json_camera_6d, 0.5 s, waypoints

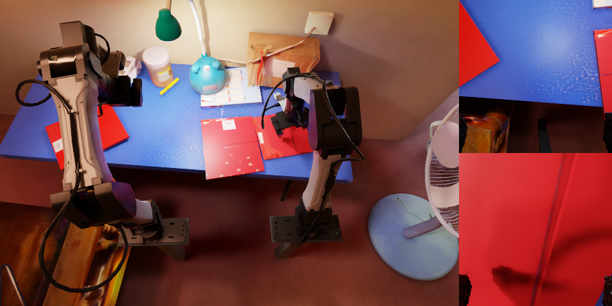R 219 -80 1006, 10 47 88, 94 -32 6, 90. L -277 -139 727, 2 4 100, 100 -2 -2, 94. Camera 884, 0 -47 -88
{"right": {"position": [0.219, -0.080, 1.006], "rotation": [-0.314, -0.824, 0.472, 0.944, -0.323, 0.065], "gripper": 0.090}, "left": {"position": [-0.277, -0.139, 0.727], "rotation": [-0.021, -0.999, 0.042, 1.000, -0.022, -0.017], "gripper": 0.094}}

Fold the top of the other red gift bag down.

{"right": {"position": [0.106, -0.051, 0.930], "rotation": [-0.903, -0.385, 0.191, 0.429, -0.842, 0.328], "gripper": 0.094}, "left": {"position": [-0.277, -0.139, 0.727], "rotation": [-0.021, -0.999, 0.042, 1.000, -0.022, -0.017], "gripper": 0.094}}
